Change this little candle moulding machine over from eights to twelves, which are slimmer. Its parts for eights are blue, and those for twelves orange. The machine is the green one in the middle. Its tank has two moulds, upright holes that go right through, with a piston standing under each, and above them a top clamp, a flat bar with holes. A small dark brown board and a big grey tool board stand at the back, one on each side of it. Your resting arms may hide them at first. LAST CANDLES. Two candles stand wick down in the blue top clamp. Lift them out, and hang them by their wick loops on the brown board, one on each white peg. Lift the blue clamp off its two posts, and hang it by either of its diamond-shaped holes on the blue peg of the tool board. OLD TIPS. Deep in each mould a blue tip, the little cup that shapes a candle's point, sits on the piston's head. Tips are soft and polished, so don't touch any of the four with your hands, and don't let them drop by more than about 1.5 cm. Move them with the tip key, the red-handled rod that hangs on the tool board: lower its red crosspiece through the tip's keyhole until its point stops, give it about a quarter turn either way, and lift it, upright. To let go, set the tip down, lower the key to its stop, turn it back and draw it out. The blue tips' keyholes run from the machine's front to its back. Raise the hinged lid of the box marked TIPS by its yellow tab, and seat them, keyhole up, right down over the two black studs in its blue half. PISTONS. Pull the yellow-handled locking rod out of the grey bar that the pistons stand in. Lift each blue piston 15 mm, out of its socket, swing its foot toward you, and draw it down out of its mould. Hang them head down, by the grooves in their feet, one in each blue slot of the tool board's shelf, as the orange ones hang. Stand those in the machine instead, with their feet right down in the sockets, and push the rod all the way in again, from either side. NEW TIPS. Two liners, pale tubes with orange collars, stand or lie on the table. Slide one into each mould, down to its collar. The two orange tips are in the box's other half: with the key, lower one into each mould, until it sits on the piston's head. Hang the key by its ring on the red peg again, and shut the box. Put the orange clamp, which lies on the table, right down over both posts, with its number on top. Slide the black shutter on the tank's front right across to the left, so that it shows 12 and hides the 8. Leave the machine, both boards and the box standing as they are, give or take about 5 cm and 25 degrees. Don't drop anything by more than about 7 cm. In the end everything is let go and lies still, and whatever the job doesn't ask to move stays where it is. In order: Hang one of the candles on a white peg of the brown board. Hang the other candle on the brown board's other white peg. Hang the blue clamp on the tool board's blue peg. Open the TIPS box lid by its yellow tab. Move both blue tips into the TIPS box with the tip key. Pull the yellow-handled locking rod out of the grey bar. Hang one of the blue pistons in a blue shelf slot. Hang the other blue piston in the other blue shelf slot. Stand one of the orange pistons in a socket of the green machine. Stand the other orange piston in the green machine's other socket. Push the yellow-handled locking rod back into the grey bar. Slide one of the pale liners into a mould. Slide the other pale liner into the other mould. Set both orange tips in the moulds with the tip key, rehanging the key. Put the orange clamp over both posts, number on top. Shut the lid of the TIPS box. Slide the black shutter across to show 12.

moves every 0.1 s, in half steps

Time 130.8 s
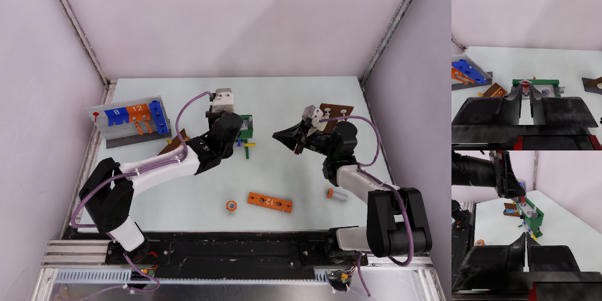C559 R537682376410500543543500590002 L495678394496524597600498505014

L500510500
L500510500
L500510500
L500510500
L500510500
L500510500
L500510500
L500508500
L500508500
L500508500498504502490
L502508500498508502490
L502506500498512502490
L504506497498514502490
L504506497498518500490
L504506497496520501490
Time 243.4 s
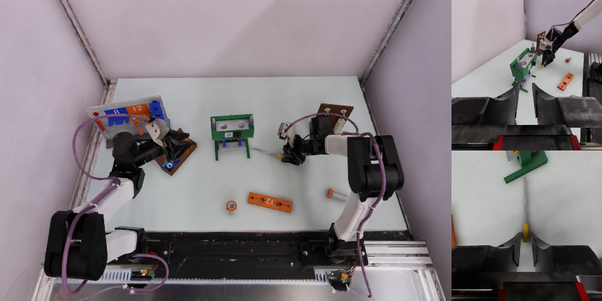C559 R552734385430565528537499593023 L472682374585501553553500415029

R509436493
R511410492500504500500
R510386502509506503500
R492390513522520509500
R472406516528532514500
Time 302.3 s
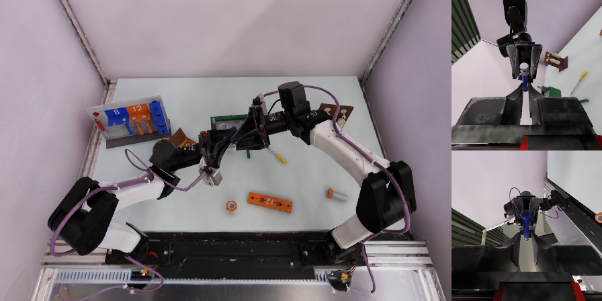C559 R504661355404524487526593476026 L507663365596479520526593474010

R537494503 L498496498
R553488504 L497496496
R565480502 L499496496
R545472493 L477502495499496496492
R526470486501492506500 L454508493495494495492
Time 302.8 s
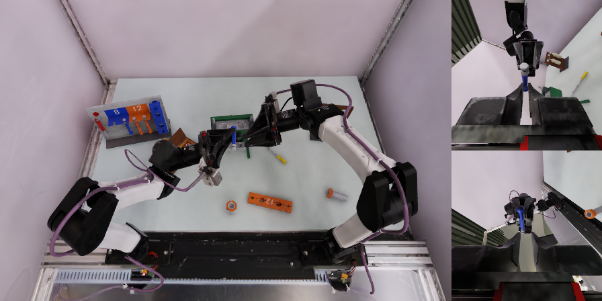C559 R512662358404526491527593475026 L506662365595478521527593475010

R509478480499492504500 L427516501486484488492
R504478483499492504500 L410526509475476482492
R502476488501494506500 L408528518468472476492
R502474490501494506500 L407528524463468471492
R501478492501496506500 L403524527463464469492
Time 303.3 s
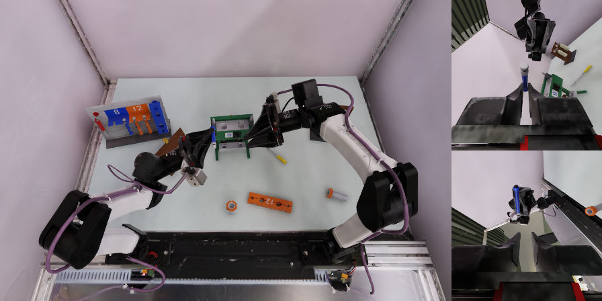C559 R513661357404525489527593474026 L490664367588471538541587471009

R501484494 L401522527461464467492
R501492496 L401522527461464467492
R500494498 L399526529461464467492
R500496498 L402536531459464468492
L402546531457464468492
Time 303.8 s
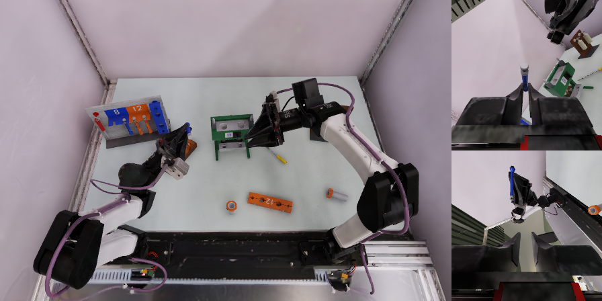C559 R513660356404524488526593475026 L473663371572463559561574471010

L403556531455464466492
L402564533453466467492
L431564527458476476492
L433572526458476476492
L433580522458476476492
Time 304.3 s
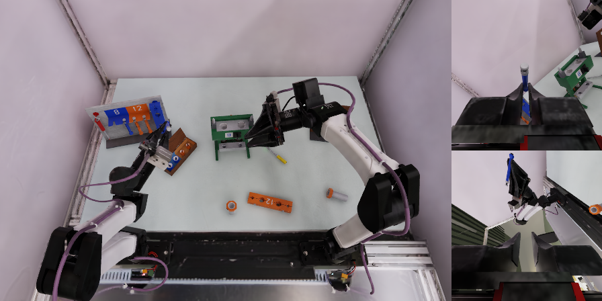C559 R513659356404523488526593475026 L456666376551464578579557475010

R500504502 L440576519463480479492
L432582520462476477492
L434586520464478475492
L440584517466480477492
L436594518466478477492
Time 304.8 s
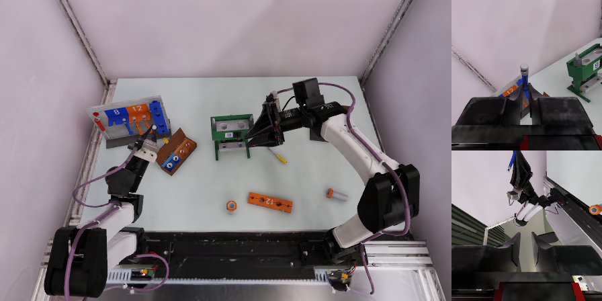C559 R513659356404523488526593475026 L444675380534472590588543480010

L438588515470478476492
L439582511472478478492
L437582511474476476492
L434576508476476475492
L438574507478478477492
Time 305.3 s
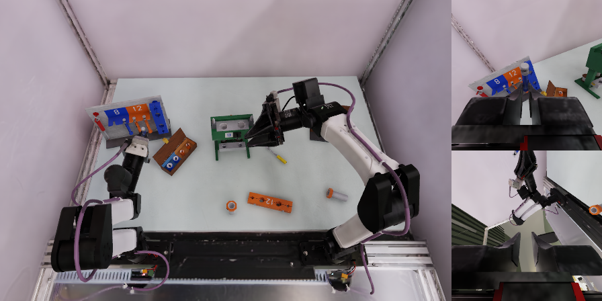C559 R513659356404523488526593475026 L432688384517483597595530488010

L434578506476476475492
L436574506478476475492
L442570505480478477492
L438570507480478477492
L437566510482476476492
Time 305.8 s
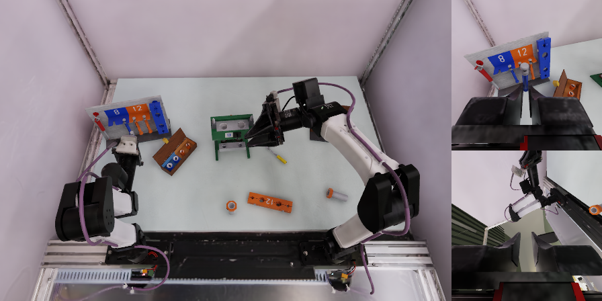C559 R513659356404523488526593475026 L419702385501497600599517500010

L439556511485478478492
L436552518487476478492
L436548520487476478492
L438550519487476478492
L446548520487480480492
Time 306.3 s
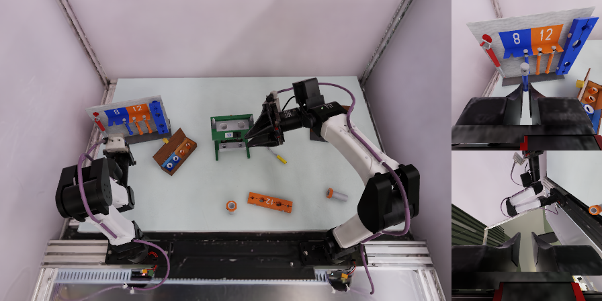C559 R513659356404523488526593475026 L408710388487507599599507513010

L457548523485484484492
L465546521486488486492
L472542518488490488492
L480536515490494489492
L488530514491496491492
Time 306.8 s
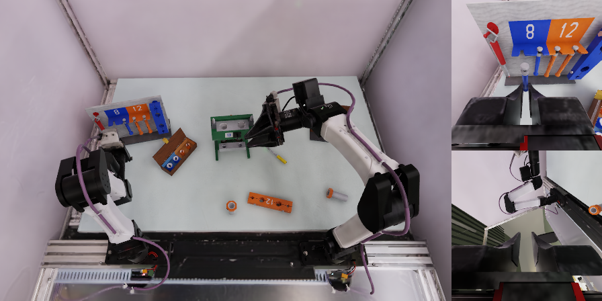C559 R513659356404523488526593475026 L402715393480512597598502520010

L492524515493498493492
L492520517493498493492
L494522517493500493492
L496524517493500493492
L500526510493500495492
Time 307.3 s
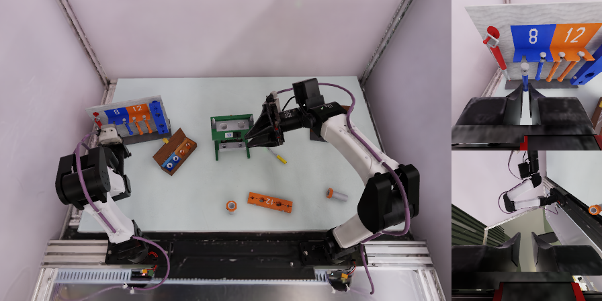C559 R513659356404523488526593475026 L400714396479512597598501521010

L501526506493500495492
L502524502493500495492
L500520500493500495492
L500518500495500495492
L502518500495500495492
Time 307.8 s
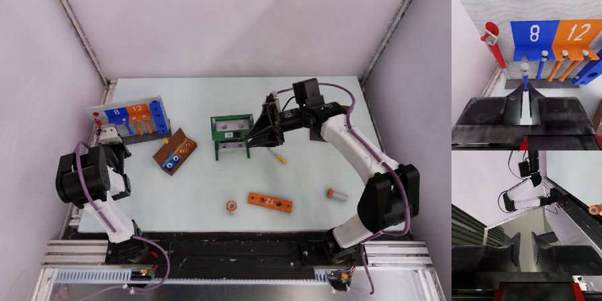C559 R513659356404523488526593475026 L400716397478514597598501522010

L502516502
L502512502
L500506500
hold
hold
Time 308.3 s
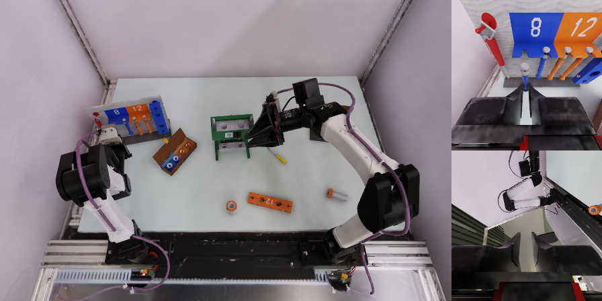C559 R513659356404523488526593475026 L400718397478516596598499522010

hold
L501498504
L499500508
L498500510
L496502513
L496504511
L496504511
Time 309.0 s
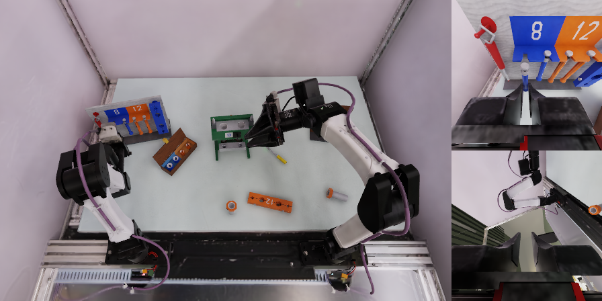C559 R513659356404523488526593475026 L399717399478515596598500522010

L496502513
L496502513
L497504509
L499506504
L500506500
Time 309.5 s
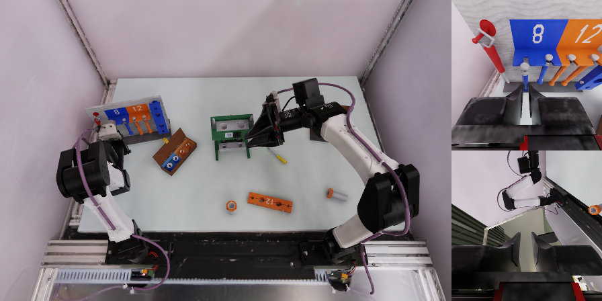C559 R513659356404523488526593475026 L399717400478515596598500522010

L500504500
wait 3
L501502504
L499502506
L499502508
L499502508
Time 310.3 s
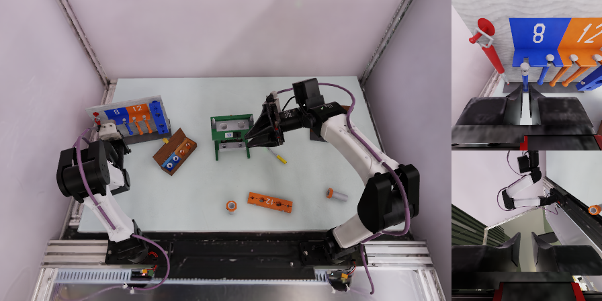C559 R513659356404523488526593475026 L398718401478515596598499522010

L501502508
L501502510
L501502510
L501502510
L505504507
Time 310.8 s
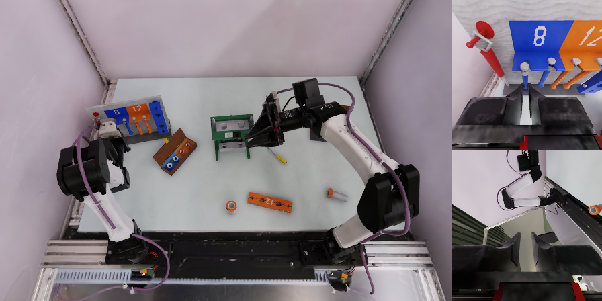C559 R513659356404523488526593475026 L398718403478515596598500522010

L505504503
L504502501
hold
hold
L503500506
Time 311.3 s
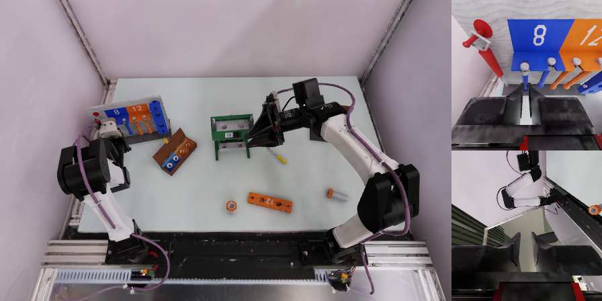C559 R513659356404523488526593475026 L398718403478516596598500522010

L501498510
L498498514
L498500516
L500502510
L501502506
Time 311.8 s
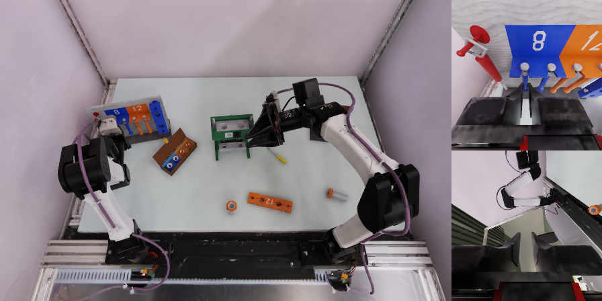C559 R513659356404523488526593475026 L398718406478515596598500522010

hold
hold
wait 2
L500500500500502500518
L500500500500502500518
L500500500500502500516
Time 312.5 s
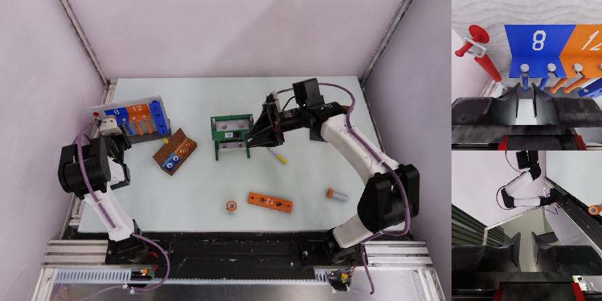C559 R513659356404523488526593475026 L398718406478516596597500522025

hold
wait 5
L507498479
L514496455500500500500
L524494434500502500500
L530484419502506502500
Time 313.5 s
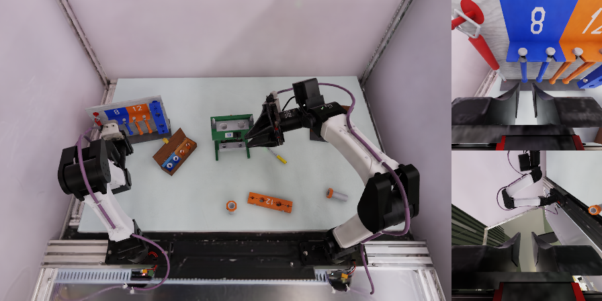C559 R513659356404523488526593475026 L399721401479520596598499522027

L550468440510520502500
L565468460513534504500
L555476478513532504500
L557488491509534505500
L555488500509532507500
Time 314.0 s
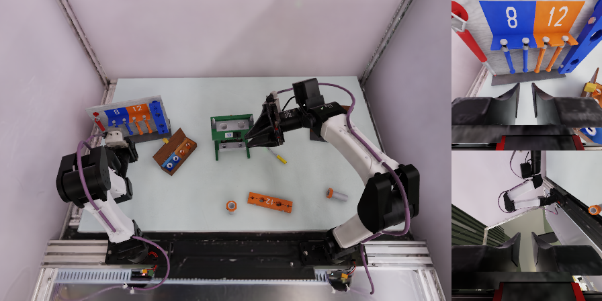C559 R513659356404523488526593475026 L408719394492518598600497508027

L555496504507532507500
L541500502505524505500
L532500509505516505500
L521492517505510507500
L514490524507508507500
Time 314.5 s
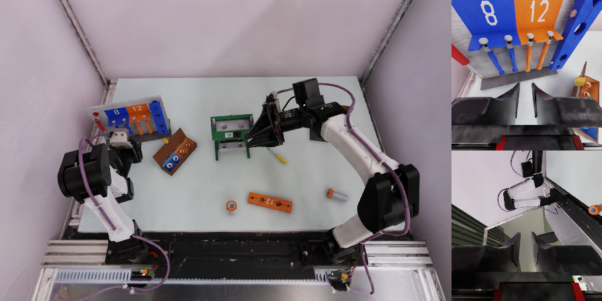C559 R513659356404523488526593475026 L414721396504517598600496497027

L508488525507506507500
L505494521505504505500
L507494519505504505500
L509492521505504505500
L507494517503502506500
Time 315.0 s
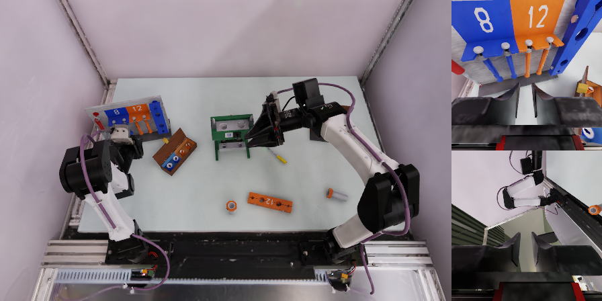C559 R513659356404523488526593475026 L414720400505515599600497495027

L506494511503502506500
L505496503
hold
hold
L504502514
L504502524
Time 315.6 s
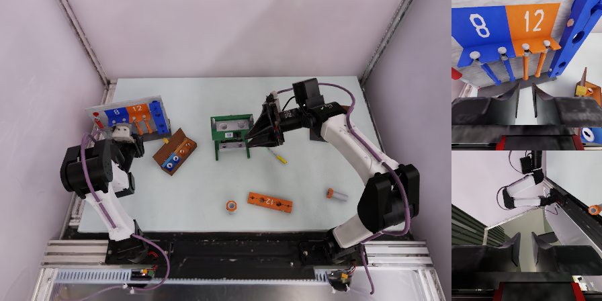C559 R513659356404523488526593475026 L416720402507514599600498493027

L502502526
L498504525
L497506519
L497508519
L498508512
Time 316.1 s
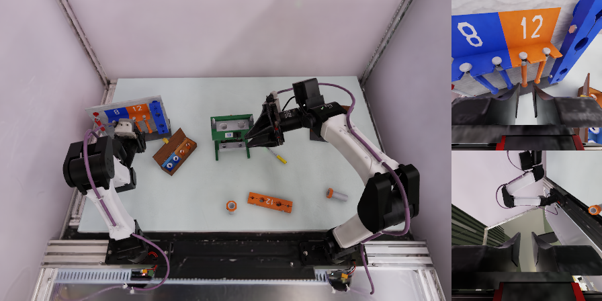C559 R513659356404523488526593475026 L416720406508513599600499492027

L498508512
L496506515
L497506519
L496506517
L497508509
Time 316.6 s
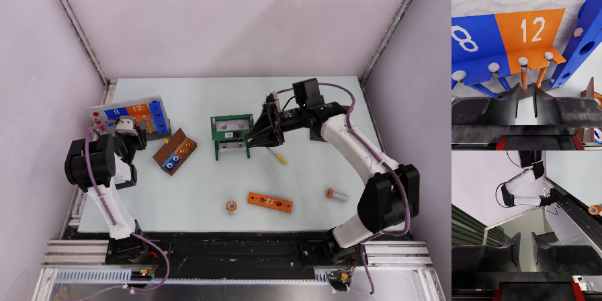C559 R513659356404523488526593475026 L416720409508513599600499493027

L496506503
L496506501
L496504501
L496502501
hold
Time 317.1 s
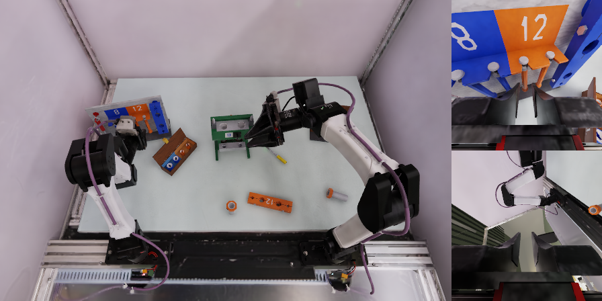C559 R513659356404523488526593475026 L416721409507514599600499493027

hold
hold
L500500502500500502474
L502500502500500500474
L502500500500502500484
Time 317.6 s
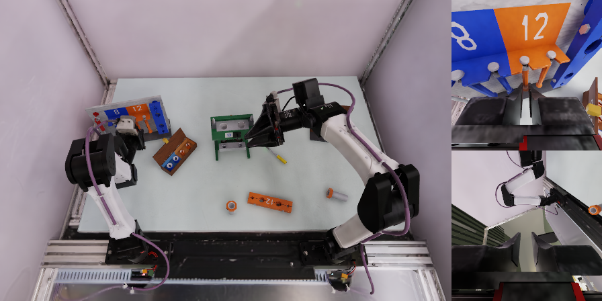C559 R513659356404523488526593475026 L416721410506515599600500494010

L500500500502502500492
L500500500502500500492
L500500500500500500492
hold
hold
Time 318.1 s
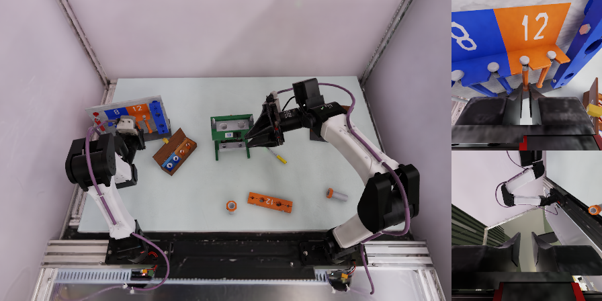C559 R513659356404523488526593475026 L416721410506514599600500494010

L501498494
L502496488
L505496479
L506496471
L508498462
L510498458
L507492454
L505488453
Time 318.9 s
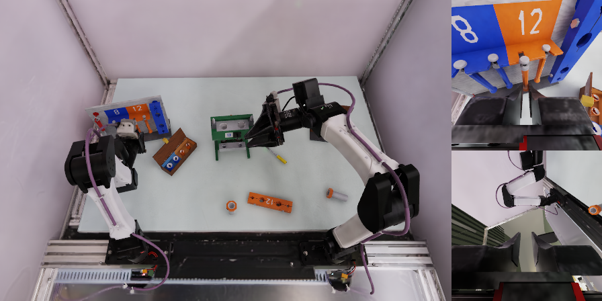C559 R513659356404523488526593475026 L417721405506515599600500494010

L504486457
L503478465
L502474471
L500478472
L500478472
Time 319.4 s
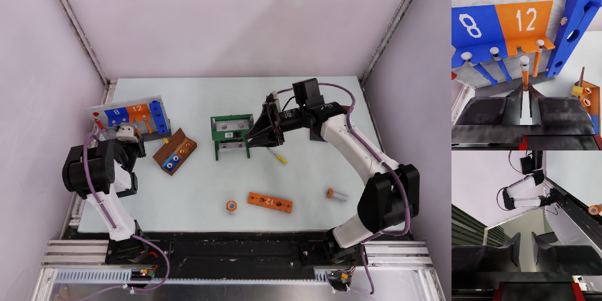C559 R513659356404523488526593475026 L418720401506516599600499494010

L499480470
L502482471
L503486477
L501488482
L502490486
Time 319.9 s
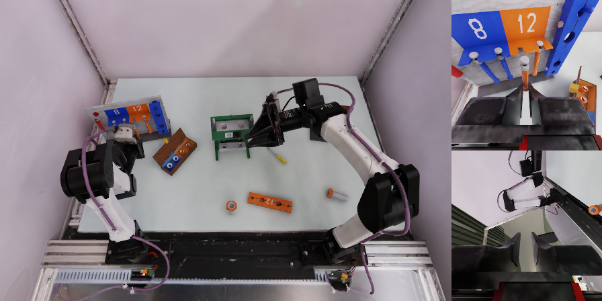C559 R513659356404523488526593475026 L417718399505515599600500495010

L502490486
L502490486
L502490486
L502490488
L501492494
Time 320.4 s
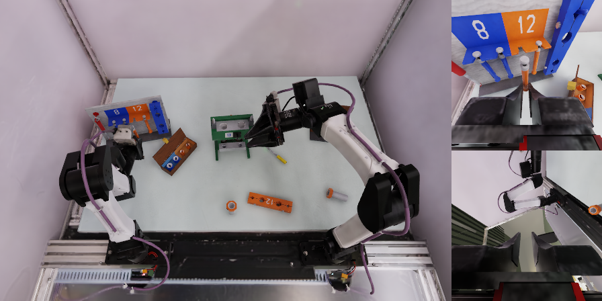C559 R513659356404523488526593475026 L417717397506515599600500494010

L502498498
hold
hold
hold
R516494502502500500506 L519480493507506505492
R533488501502502500506 L540458486514512510492
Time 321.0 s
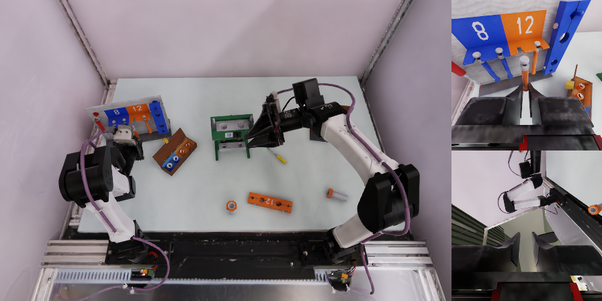C559 R513659356404524488526593475027 L418717397507515599600500493010

R545484501502502500505 L558436481522518515492
R524480500 L570418483529524518492
R497480494505496503500 L575414485531526520492
R474486488505494503500 L570420483529524520492
R474486490505494503500 L570420483529524520492
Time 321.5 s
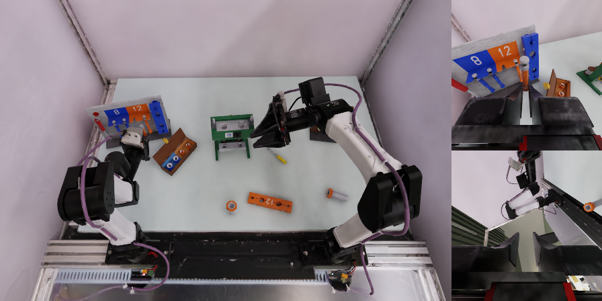C559 R517660357404526490527592473032 L428705393518503598598511482010

R481488495505496503500 L570422481527522520492
R492492499 L570428481525522518492
R496492501 L570434479523522519492
R496494501 L567444478521522519492
R496494499 L567454478517522518492
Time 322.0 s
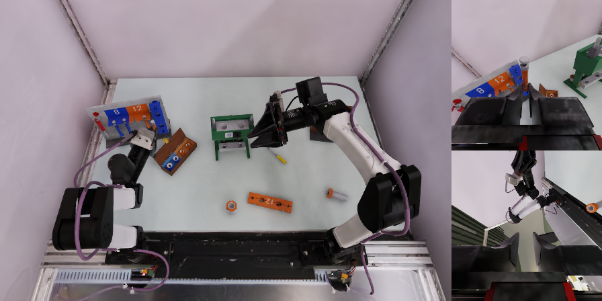C559 R515659356404525489527593474032 L442687389534485593591528471010

R496494499 L569456477517522518492
R498496498 L571454477517522520492
R498496498 L568454482515520520492
L570454481517522520492
L575452485521522521492
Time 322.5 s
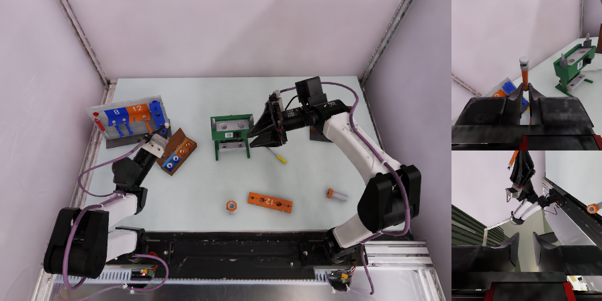C559 R515659356404524489527593475032 L453678383548478585583541464010

L565456490521520519492
L571454489523522521492
L575450487527522520492
L565452490525520517492
L573454487529522518492
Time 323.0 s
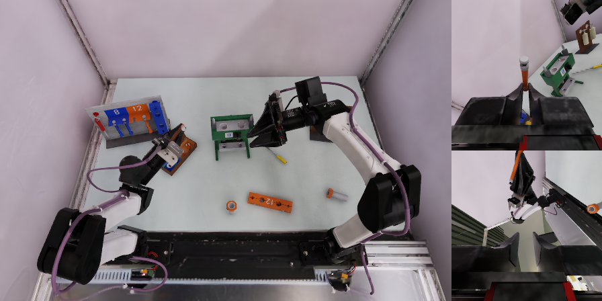C559 R515659356404524489527593475032 L468672378564475572570558458010

L575458485531524520492
L565464488527520516492
L573466485531522518492
L577466484533522517492
L567470490528520514492
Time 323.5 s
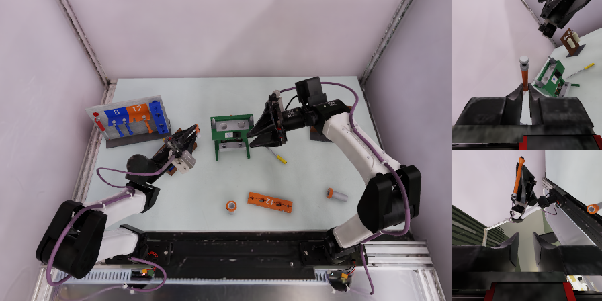C559 R515659356404525489527593475032 L480669374577474558556571458010

L573468487531522516492
L575468485535522517492
L567470486528520514492
L571474485528520514492
L563476489526518512492
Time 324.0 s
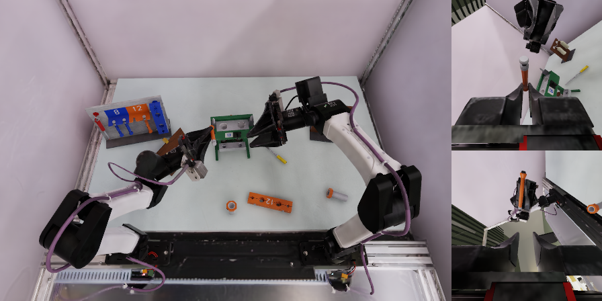C559 R515658356404525489527593475032 L492666369587474541542583464010

L567478488526518514492
L552486494518514509492
L544490497514512510492
L540496500509510509492
L543496502509510509492
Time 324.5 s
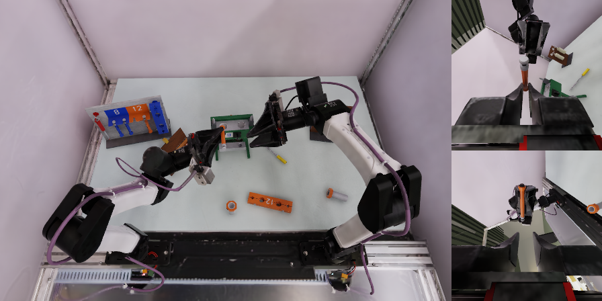C559 R515658356404525489527593475032 L499663366592474530534590472010

L541496502507510509492
L537500503505508509492
L535500503503506508492
L535500503503506508492
L535502505503506508492
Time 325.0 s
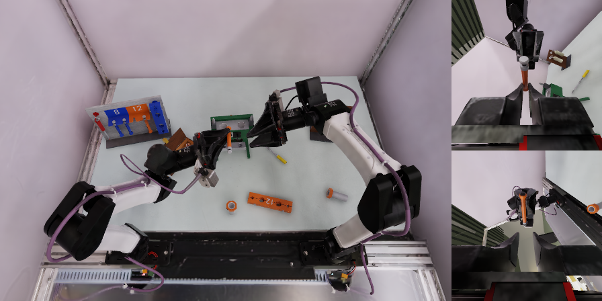C559 R515658356404525489527593475032 L503662365594477524529593476010

L529502508501506506492
L526504508
L520504509
L518502509
L518500511
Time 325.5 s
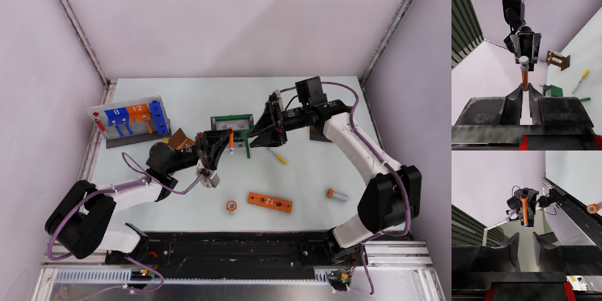C559 R515658356404525489527593475032 L505663364595478521527593477010

L518500511
L514500510
L507504507
L501502506
L499500506
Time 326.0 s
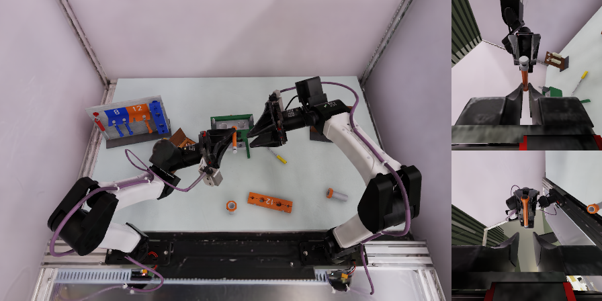C559 R515658356404525489527593475032 L507663365596479521526593475010

L499500504
hold
hold
hold
hold
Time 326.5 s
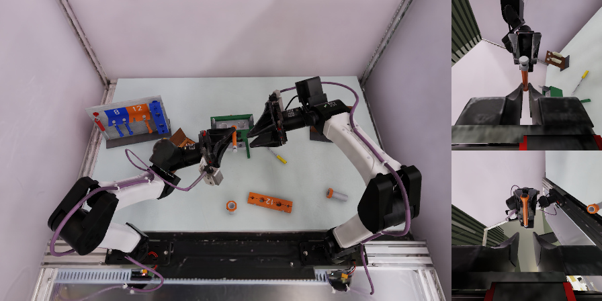C559 R515658356404525489527593475032 L507663366595479522526593475010

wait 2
R488504500
R474508500
R466510501500500502500
R464514501
R477518506
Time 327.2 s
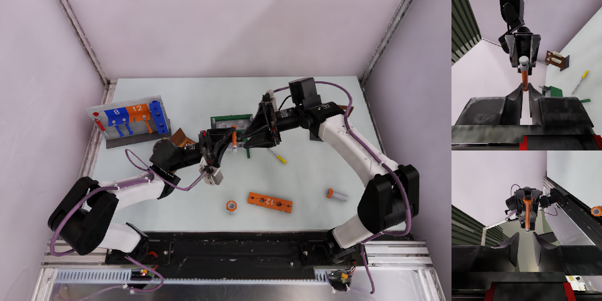C559 R510658355404524487526594477032 L507663366595479522526593475010

R481518505
R482516505
R480518503
R480518501
R480518503
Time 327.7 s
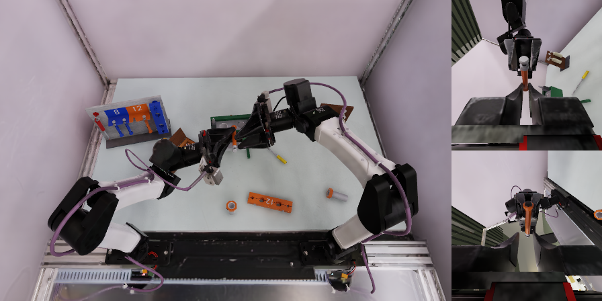C559 R507659355404524488526594477032 L507663366595479522527593475010

R480520503
R484520504
R490520503
R497520507
R499522506
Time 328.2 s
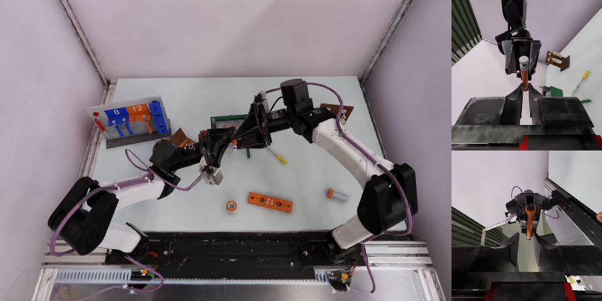C559 R505658355404523488526594477032 L507662366595479522527593475010

R499522504
R499522504
R499518504
R499510504
R499504504
